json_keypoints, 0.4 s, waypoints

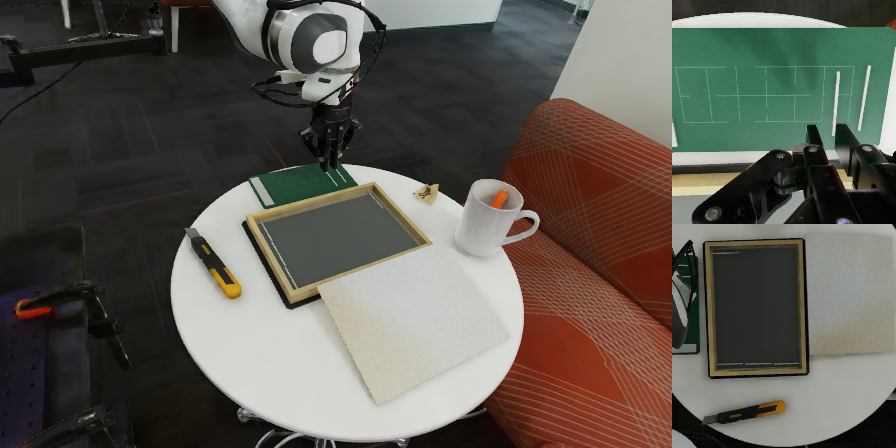R 665 259 54, 2 -1 -100, 100 3 2, 18. Camera 326 -390 551, 37 64 -67, 90 -43 9
{"arm": {"points": [662.9, 260.5, 174.3, 645.7, 258.7, 54.0, 683.9, 260.0, 54.6]}}

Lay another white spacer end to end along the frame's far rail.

{"arm": {"points": [679.2, 269.6, 168.3, 662.0, 269.0, 48.1, 699.5, 270.0, 48.6]}}
